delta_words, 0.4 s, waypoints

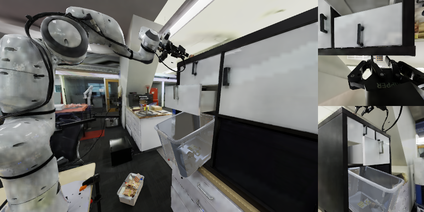R 193 -257 757, 91 32 26, -26 -2 96, 50. Camera 523, 0 15 99, 100 -1 0

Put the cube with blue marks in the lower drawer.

R right 22 up 8 away 13 tipaway 1 ccw 1 tipright 3 open 1
